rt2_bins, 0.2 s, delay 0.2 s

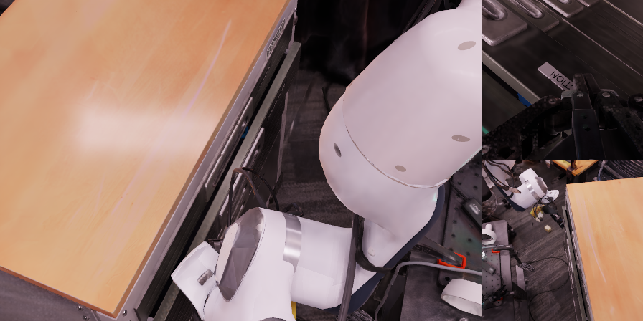R 497 253 -161, 45 -47 -76, -24 76 -61, 0. Camera 313 591 713, 19 -53 -83, -94 -34 0

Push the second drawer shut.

0 132 128 128 128 128 127 255
